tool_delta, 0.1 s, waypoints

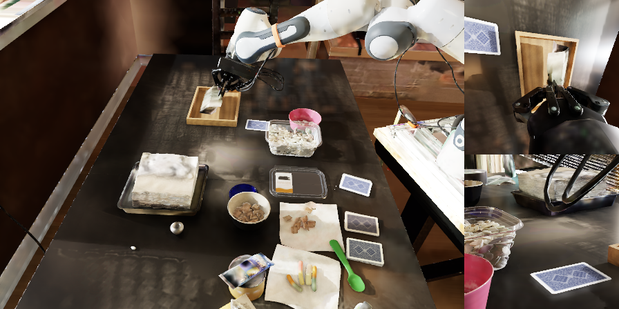R -40 704 1222, -35 94 4, -93 -35 5, 9. Camera 770, 0 64 77, 100 0 0

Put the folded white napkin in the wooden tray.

R497489519502501502492
